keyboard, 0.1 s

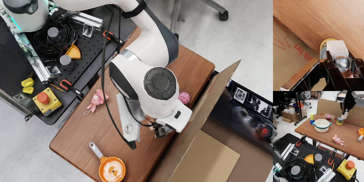R 59 912 199, 3 100 -1, -21 2 98, 30. Camera 1041, 0 95 31, 100 0 0

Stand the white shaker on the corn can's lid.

> d2 f3 w2 x30
